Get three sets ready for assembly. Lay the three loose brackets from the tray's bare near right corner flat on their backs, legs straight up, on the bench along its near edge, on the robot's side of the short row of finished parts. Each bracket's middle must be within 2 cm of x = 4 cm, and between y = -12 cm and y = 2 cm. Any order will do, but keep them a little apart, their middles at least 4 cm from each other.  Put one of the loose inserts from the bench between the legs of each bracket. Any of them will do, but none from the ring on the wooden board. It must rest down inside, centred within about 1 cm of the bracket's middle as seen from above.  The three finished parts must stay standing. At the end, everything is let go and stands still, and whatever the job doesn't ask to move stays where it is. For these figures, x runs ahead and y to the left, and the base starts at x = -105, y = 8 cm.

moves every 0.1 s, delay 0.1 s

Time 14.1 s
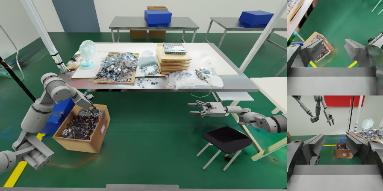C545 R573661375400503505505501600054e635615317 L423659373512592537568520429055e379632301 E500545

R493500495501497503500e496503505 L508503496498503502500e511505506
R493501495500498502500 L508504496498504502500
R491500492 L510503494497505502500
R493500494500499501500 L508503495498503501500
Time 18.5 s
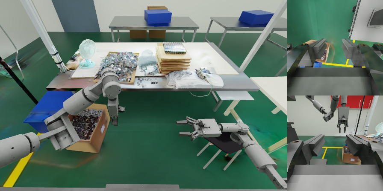C546 R547651335400501500500499600054e635640261 L461663356493600504507505400040e410613322 E500545

R499498497 L504503496498502501500e498494507
R499498498 L503502497
R499498498 L504501498499502501500
R499498499 L503502498
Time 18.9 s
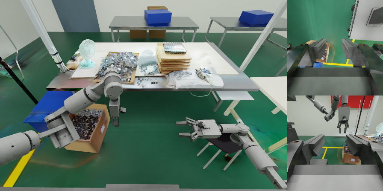C546 R546650334400501500500499600054e635640260 L463664354492600503503504400040e410612323 E500545

R499498499 L503502498
L502502498
R500498500 L502502498499501500500e497495506
R500498500 L502502498e497494507
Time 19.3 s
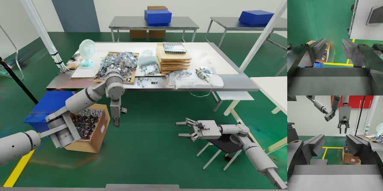C546 R546650333400501500500499600054e634641259 L464664354492600503502503400040e411611324 E500545

R499498499 L502501498498501501500
R499498499 L502502498
R500498499 L502502498
R500498500 L502502498499501500500
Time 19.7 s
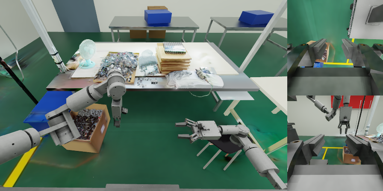C546 R545650331400501500500499600054e634641257 L465664354491600502501502400040e411609325 E500545

R499498500 L503502498
R499498499 L503502498499501500500e498495505
R500498499 L502502497e497495506
L501501499
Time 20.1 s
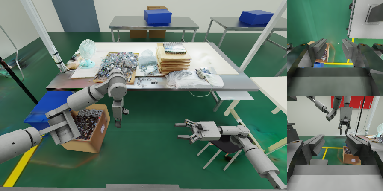C546 R544649331400501500500499600054e634641256 L466664353490600501498501400040e412608326 E500545

R501499502
R501499502 L500502499
R501499502 L500502498
L500501499
hold
B505500500
B510500500
B515500500
B518500500
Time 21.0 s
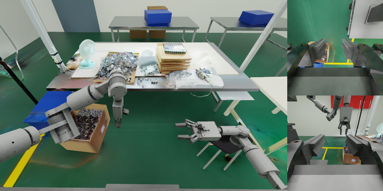C546 R544649331400501501501499600054e634641257 L466664353490600501498501400040e411607327 E500545

B520500500
B520500500
B520500500
B520500500
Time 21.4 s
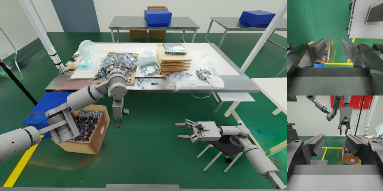C545 R543651340400501498498499600054e634643267 L464666360490600501501501400040e410609333 E500545

B520500500
B520500500
B520500500
B520499500
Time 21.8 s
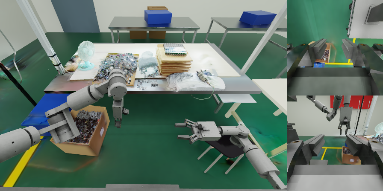C545 R542652332400501500500499600054e633644259 L464668354490600501499501400040e410611327 E500545

B520499500
B520499500
B521499500
B521499500
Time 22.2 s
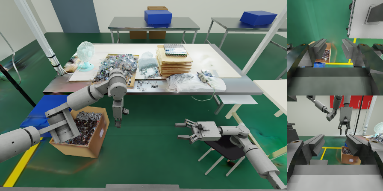C545 R545648335400501499499499600054e635640262 L466664356490600501500501400040e412606330 E500545

B521499501
B520499501
B520499500
B520499500
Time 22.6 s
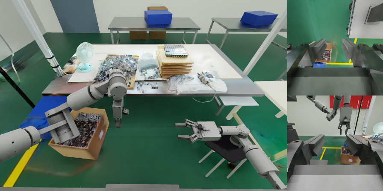C545 R541650336400501499499499600054e632642263 L463665356490600501500501400040e408608329 E500545

B520499500
B520499500
B520499500
B520499500
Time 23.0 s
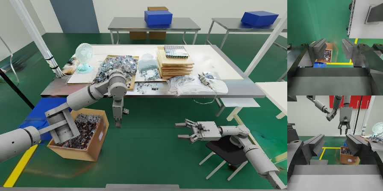C545 R545645334400501499499499600054e636637261 L466660354490600501500501400040e412603327 E500545

B520499500
B521499500
B521499500
B521499500
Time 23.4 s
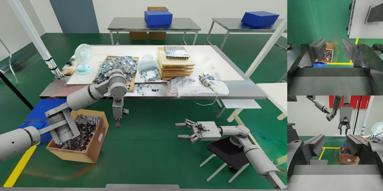C545 R541649339400501498498499600054e632641267 L462664359490600501501501400040e408607331 E500545

B520498500
B520498500
B520498500
B520499500
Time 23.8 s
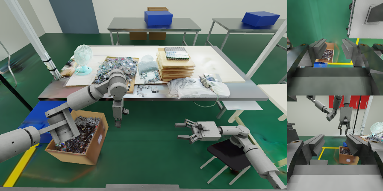C545 R544648334400501498498499600054e635640262 L465663355490600501501501400040e411606327 E500545

B520499500
B520499500
B520499500
B520499500
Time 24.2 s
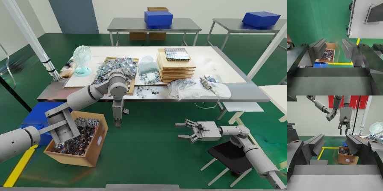C545 R543649335400501499499499600054e634641261 L464664356490600501500501400040e410607328 E500545

B521499500
B521499500
B521499500
B520499500
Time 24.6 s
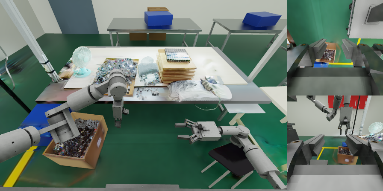C544 R543647338400501499499499600054e634639264 L465663359490600501500501400040e410606332 E500545

B520498500
B520498500
B520498500
B520499500
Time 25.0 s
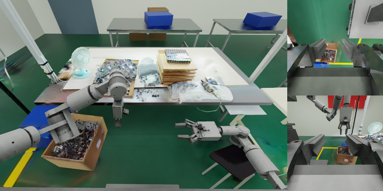C545 R543649335400501500500499600054e633641261 L465664356490600501499501400040e410607329 E500545

B520499500
B520499500
B520499500
B521499500
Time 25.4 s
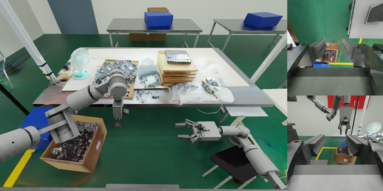C545 R543653329400501499499499600054e633645255 L465668350490600501500501400040e410611323 E500545

B521499500
B521499500
B520499500
B520498500
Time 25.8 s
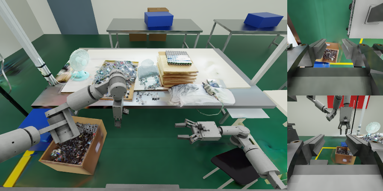C545 R541647334400501499499499600054e632639261 L463663355490600501500501400040e408606328 E500545

B520498500
B520498500
B520499500
B520499500
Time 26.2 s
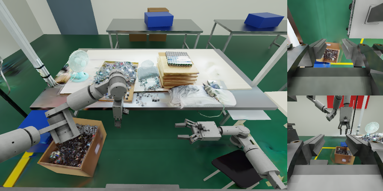C546 R543647336400501497497499600054e635639264 L464663355490600501502501400040e410606327 E500545

B520499500
B520499500
B521499500
B521499500
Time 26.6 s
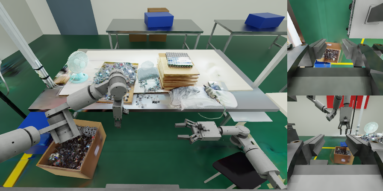C545 R544648331400501498498499600054e635640258 L466663351490600501500501400040e411606324 E500545

B521499500
B520499500
B520498500
B520498500
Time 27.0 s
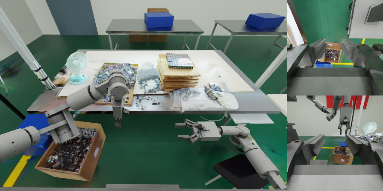C545 R542649330400501500500499600054e632641256 L464664352490600501499501400040e409607325 E500545

B520498500
B520499500
B520499500
B520499500
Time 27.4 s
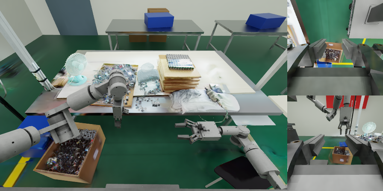C545 R540647336400501499499499600054e631639263 L462663357490600501500501400040e407606330 E500545

B520499500
B521499500
B521499500
B521499500
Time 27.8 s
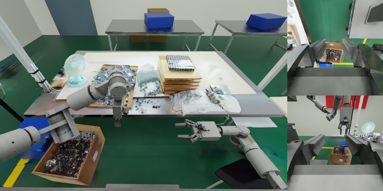C545 R542650334400501501501499600054e631642259 L464665356490600501498501400040e409608330 E500545

B520499500
B520498500
B520498500
B520498500
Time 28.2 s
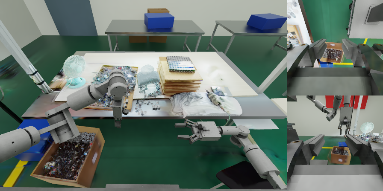C545 R544650335400501499499499600054e635642262 L466666356490600501500501400040e411608329 E500545

B520499500
B520499500
B520499500
B520499500
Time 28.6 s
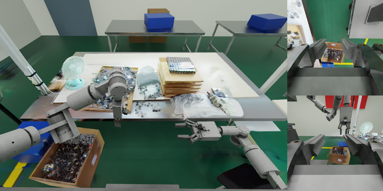C545 R542644334400501499499499600054e633636261 L463659355490600501500501400040e409602328 E500545

B521499500
B521499500
B521499500
B520499500
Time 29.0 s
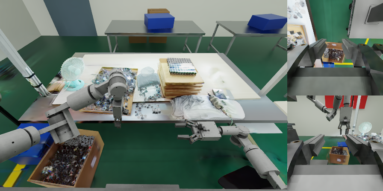C546 R544649332400501497497499600054e636641261 L465664352490600501502501400040e411607324 E500545

B520498500
B520498500
B520498500
B520499500
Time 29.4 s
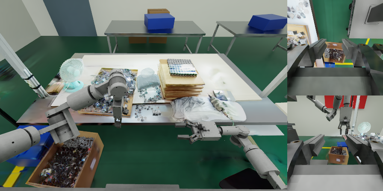C545 R543647336400501497497499600054e635639265 L465663356490600501502501400040e411606328 E500545

B520499500
B520499500
B521499500
B521499500
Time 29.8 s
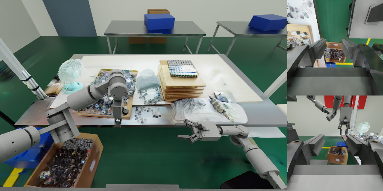C544 R543647335400501500500499600054e634639261 L465662356490600501499501400040e410605329 E500545

B521499500
B520499500
B520499500
B520498500
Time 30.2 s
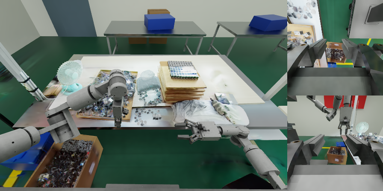C545 R540649332400501499499499600054e631641259 L462664354490600501500501400040e407607327 E500545

B520498500
B520498500
B520499500
B520499500
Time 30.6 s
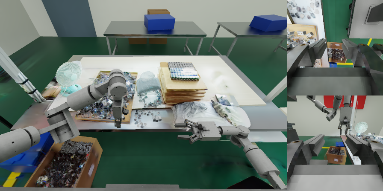C545 R544647334400501500500499600054e634639260 L466662356490600501499501400040e411605329 E500545

B520499500
B521499500
B521499500
B521499500
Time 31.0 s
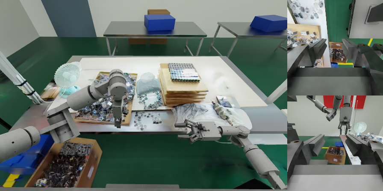C545 R544649335400501499499499600054e634641261 L465665356490600501500501400040e411608329 E500545

B520499500
B520499500
B520498500
B520498500
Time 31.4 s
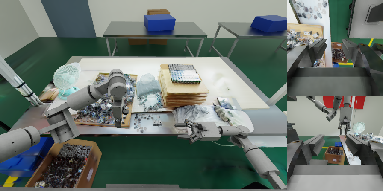C544 R542645338400501499499499600054e633637265 L464661360490600501500501400040e410603333 E500545

B520498500
B520499500
B520499500
B520499500
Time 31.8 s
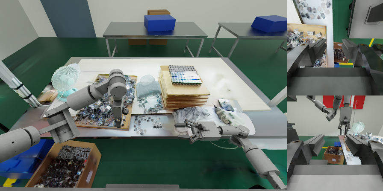C544 R543647335400501499499499600054e634639262 L464663356490600501500501400040e410606329 E500545

B520499500
B521499500
B521499500
B521499500
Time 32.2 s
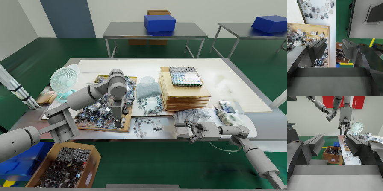C545 R542649334400501498498499600054e634641262 L464664355490600501501501400040e409607327 E500545

B520499500
B520498500
B520498500
B520498500
